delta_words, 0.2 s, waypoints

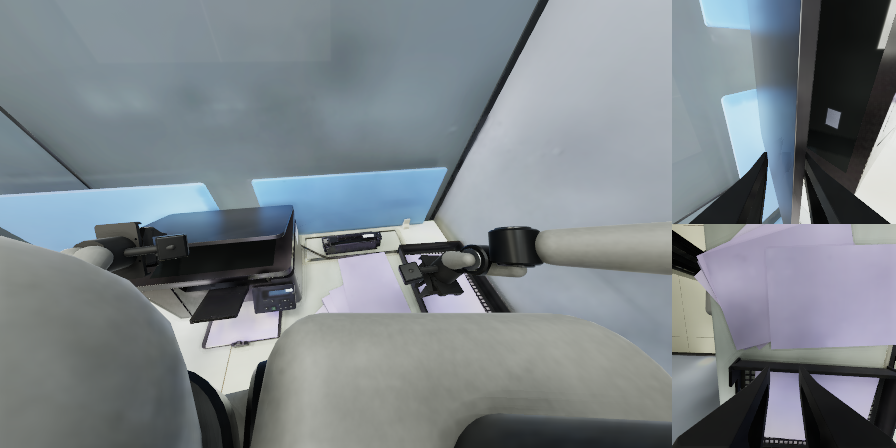R 231 489 224, -24 97 -4, -15 0 99, 26. L -392 335 263, -11 65 75, 9 76 -65, 31. Base. Camera 692, 0 72 69, 100 0 0

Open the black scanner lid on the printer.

R right 0 tipaway 0 close 1 L up 40 away 30 tipnear 3 tipright 1 close 1 B500500500
